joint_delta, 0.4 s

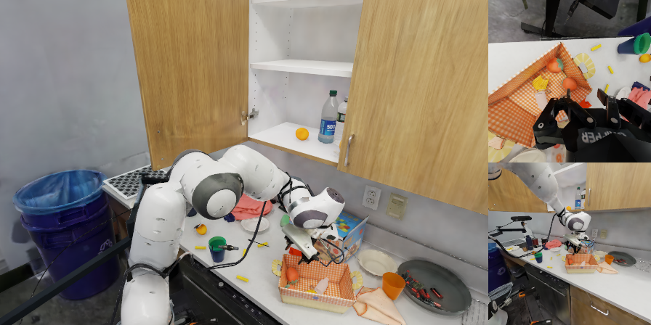R joints -15 16 14 -117 19 123 -23, 551 53 151, -13 33 -93, -15 93 35, 68. Camera -51 -567 938, 47 78 -42, 86 -52 0

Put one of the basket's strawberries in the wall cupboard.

R504548502540490503492501
